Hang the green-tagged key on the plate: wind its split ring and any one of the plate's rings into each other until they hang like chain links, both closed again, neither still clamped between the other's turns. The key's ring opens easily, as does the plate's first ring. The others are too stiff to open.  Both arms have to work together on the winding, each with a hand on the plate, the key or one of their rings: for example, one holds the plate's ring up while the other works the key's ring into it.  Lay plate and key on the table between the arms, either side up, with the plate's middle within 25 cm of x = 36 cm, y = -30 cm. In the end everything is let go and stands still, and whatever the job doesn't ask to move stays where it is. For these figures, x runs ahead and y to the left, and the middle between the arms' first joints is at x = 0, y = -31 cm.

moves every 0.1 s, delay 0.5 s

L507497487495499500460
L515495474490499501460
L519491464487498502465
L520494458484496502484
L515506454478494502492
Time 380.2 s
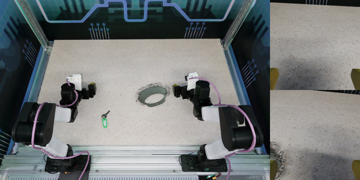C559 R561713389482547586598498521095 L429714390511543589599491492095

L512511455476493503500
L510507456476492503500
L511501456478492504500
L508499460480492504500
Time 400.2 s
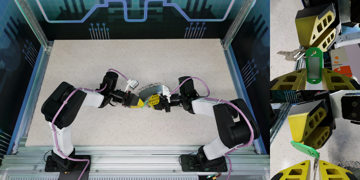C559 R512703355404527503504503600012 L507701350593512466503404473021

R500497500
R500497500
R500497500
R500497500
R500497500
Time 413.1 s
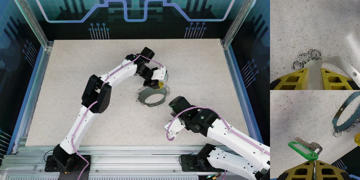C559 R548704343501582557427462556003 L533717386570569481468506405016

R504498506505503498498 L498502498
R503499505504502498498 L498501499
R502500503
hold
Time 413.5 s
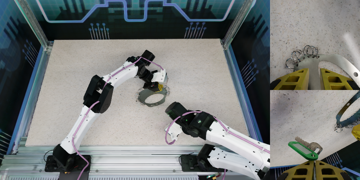C559 R550704343508578563422465553003 L533724385568570478469500405016

L500497501
L500497501
R500502499 L500497501
L500497501
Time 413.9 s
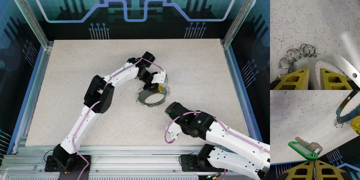C559 R551703345511575566423464553003 L532725384567571477470498405016

L500497501
L500497501
L500497500
L504501500
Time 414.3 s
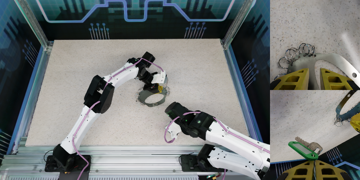C559 R551703345511574566423464553003 L532726384567571477470497405016

L508505499501498500500
L512508498
L514510498501497499500
L513508498
L510509500
L508507502
L508508502
L508510500
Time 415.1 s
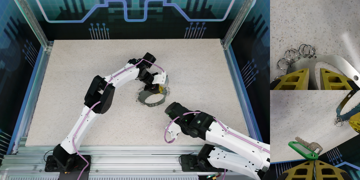C559 R551703345511574566423464553003 L534726384567571478471497404016

L509512499
L509514499
L507514500
L505511501
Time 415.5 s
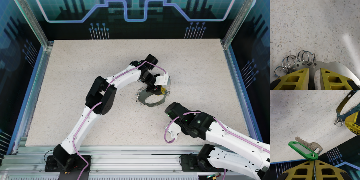C559 R551703345511574566423464553003 L536727383568571479473498404016

L504507503
L504505503
L504505503
L504505503
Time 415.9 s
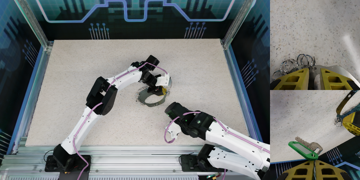C559 R551703345511574566423464553003 L538729382568571479473498404016

L504505502
L503502502
L503498502
L503497501
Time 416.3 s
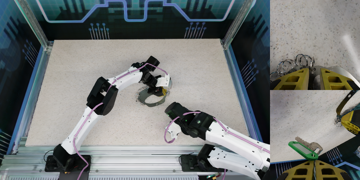C559 R551703345511574566423464553003 L538730382567571479473498404016

L502498501
hold
hold
hold
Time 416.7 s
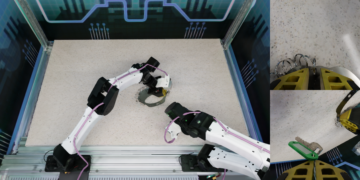C559 R551703345511574566423464553003 L538732382567571479473497404016

hold
hold
hold
L499500499500500501484
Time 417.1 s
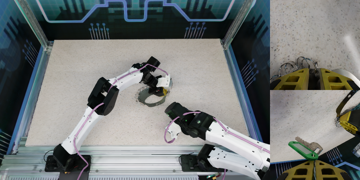C559 R551703345511574566423464553003 L539731383568571480473499404016

L499500497500500501484
L499499497
L499500497
L499500497
L499499497
L499499497
L498499498
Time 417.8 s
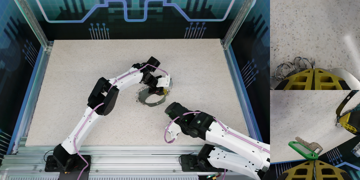C559 R551703345511574566423464553003 L539731383568571480473499404002

L499500497
L498500498
L498499498
L498500498
L498500498
L498500498
L498500498
L498500498
L487498497497501498498
L477496497496502496498
L469495498495503494498
L466495503497504492498
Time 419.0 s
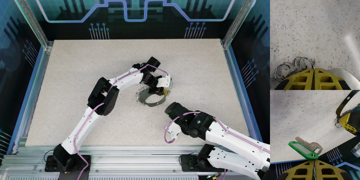C559 R551703345511574566423464553003 L539731383568570480473499404002

L463495508499504490498
L463495508500504490498
L475495508502504492498
L478494507502504492498
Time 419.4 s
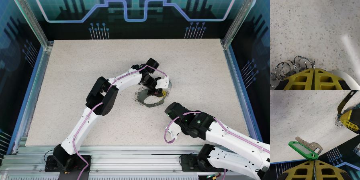C559 R551703345511574566423464553003 L537731379568569477471496404002

L480495505502504492498
L478494504501504493498
L482494507502502494498
L483494507502502495498
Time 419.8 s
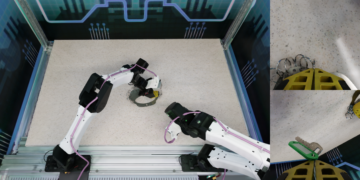C559 R551703345511574566423464553003 L526731379572564471469492405002

L484494504501502496498
L484494504501501496498
L483494504500501496498
L483494505500501496498
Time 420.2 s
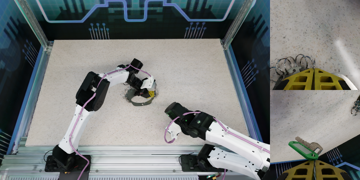C559 R551703345511574566423464553003 L521731379574559469466494406002

L484494505500501496498
L485494504500501497498
L487494503
L489494502
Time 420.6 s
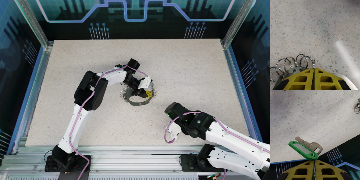C559 R551703345511574566423464553003 L518731379576557468464496407002

L491494502
L491494503
L491494503
L491494503
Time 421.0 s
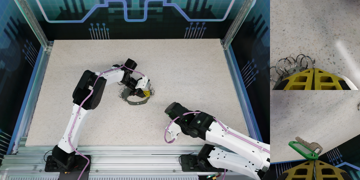C559 R551703345511574566423464553003 L516731379577555468463498407002

L493494503
L496494503
L499495502
L502495502
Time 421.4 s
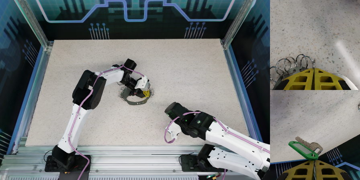C559 R551703345511574566423464553003 L515731379577555468462498407002

L502495502
L502495502
L503495502
L502495502
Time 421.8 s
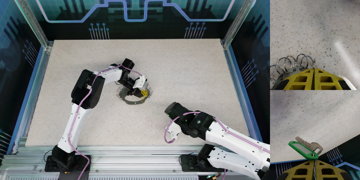C559 R551703345511574566423464553003 L513731379577555467463496407002

L503495502
L503495502
L502496502
L502496502
L502497502
L502498502
L502498502
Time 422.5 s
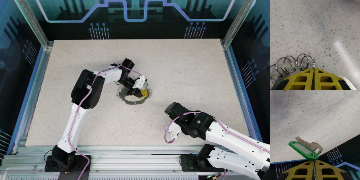C559 R551703345511574566423464553003 L513731379577555467463496407002

L502498502
L502499501
hold
hold
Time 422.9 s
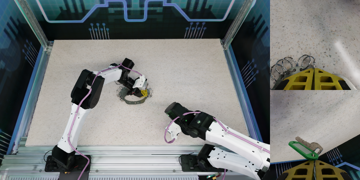C559 R551703345511574566423464553003 L513731379577555467463496407002

hold
hold
hold
hold
